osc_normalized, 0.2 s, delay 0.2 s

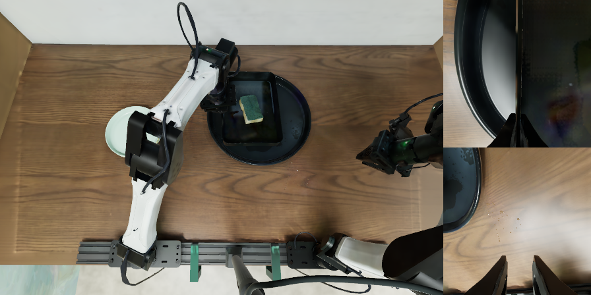R 243 -331 182, 13 30 -94, -50 -80 -33, 19. L 427 37 92, 0 -14 -99, 4 -99 14, 3. Camera 63 36 787, 32 0 -95, 1 -100 0

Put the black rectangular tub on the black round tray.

[0.000, 0.000, 0.000, 0.000, 0.000, 0.000, 0.57, 0.024, -0.054, -0.135, -0.001, -0.018, -0.007, 1.00]
